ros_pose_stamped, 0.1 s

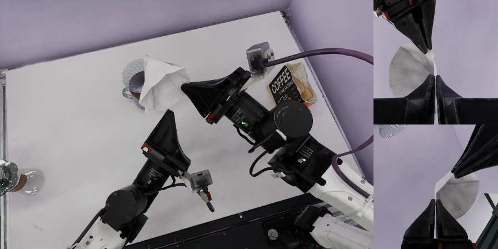R 353 -63 361, 82 56 9, -52 68 52, 1. L 314 -15 320, 62 -73 29, 32 -11 -94, 0. Camera 138 -3 781, 31 -8 -95, -25 -97 0
right_pose: {position: {x: 0.3529, y: -0.0631, z: 0.3609}, orientation: {x: -0.016, y: 0.675, z: 0.400, w: 0.620}}
right_gripper: {position: 0.0005}
left_pose: {position: {x: 0.3141, y: -0.0152, z: 0.3199}, orientation: {x: -0.156, y: 0.573, z: -0.729, w: 0.340}}
left_gripper: {position: 0.0004}

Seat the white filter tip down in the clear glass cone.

right_pose: {position: {x: 0.3528, y: -0.0622, z: 0.3613}, orientation: {x: -0.014, y: 0.677, z: 0.400, w: 0.618}}
right_gripper: {position: 0.0145}
left_pose: {position: {x: 0.3135, y: -0.0145, z: 0.3215}, orientation: {x: -0.153, y: 0.572, z: -0.731, w: 0.339}}
left_gripper: {position: 0.0000}
